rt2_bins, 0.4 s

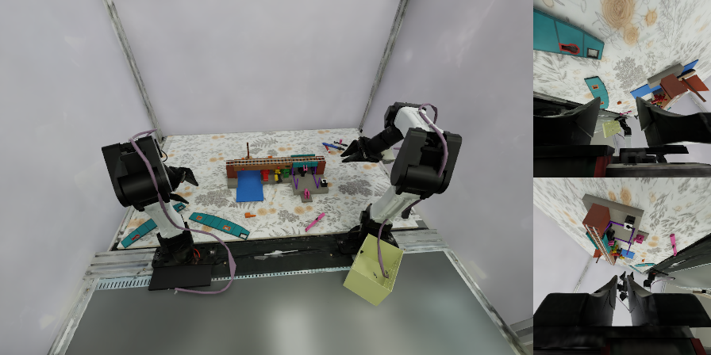R 240 -270 198, 31 46 -83, -94 -1 -35, 18. L 218 313 87, 22 -25 -94, 88 -36 30, 73. Camera -381 67 707, 73 -6 -69, -8 -100 0

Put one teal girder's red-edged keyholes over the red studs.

0 128 128 128 128 128 128 200 119 154 121 126 142 183 37
